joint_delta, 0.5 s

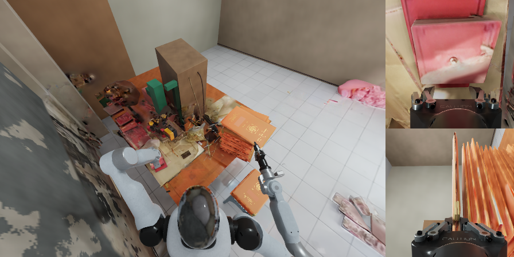R joints -98 37 71 128 154 4 9, 496 -384 251, 99 12 4, 4 1 -100, 14. L joints 98 68 -29 -110 -3 10 20, 533 386 22, 50 29 -82, -51 86 0, 69. Camera -49 -1 1111, 62 4 -79, 3 -100 -3

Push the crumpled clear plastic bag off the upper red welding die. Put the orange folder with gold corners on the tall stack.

R562483458450497477528486 L501500499500500502500501
